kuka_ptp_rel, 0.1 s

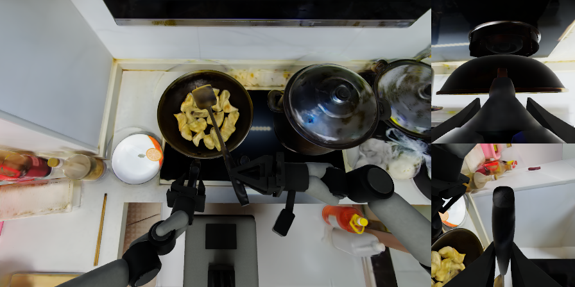R joints -39 63 -42 -118 -14 -46 -16, 390 -6 362, 7 98 -21, 22 19 96, 14. L joints -65 66 -100 -130 -101 9 -48, 394 108 184, 78 -10 -62, 14 99 1, 45. Camera 351 39 763, 25 0 -97, 1 -100 0

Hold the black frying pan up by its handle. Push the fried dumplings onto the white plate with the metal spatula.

R: GRIP(0.0)
L: PTP_REL {A1 -1.48, A2 -0.12, A3 2.48, A4 0.22, A5 6.01, A6 -5.16, A7 0.57}
L: GRIP(46.2)
